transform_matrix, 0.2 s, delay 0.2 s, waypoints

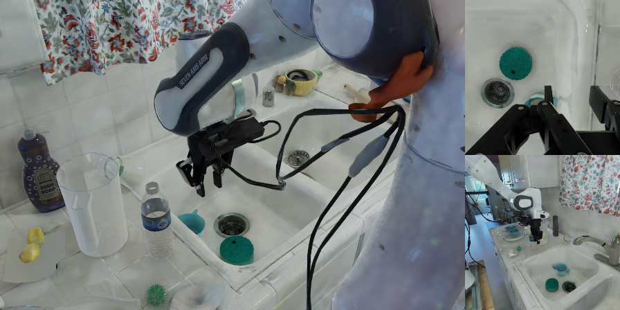R 486 -61 142, -5 -2 -100, 3 100 -2, 44. Camera -95 393 764, 60 -54 -59, -67 -74 0
matrix: -0.998 0.031 -0.049 0.486 0.032 0.999 -0.018 -0.061 0.048 -0.019 -0.999 0.142; gripper: 0.044

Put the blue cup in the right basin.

matrix: -0.984 0.167 0.059 0.515 0.170 0.984 0.046 -0.094 -0.050 0.055 -0.997 0.093
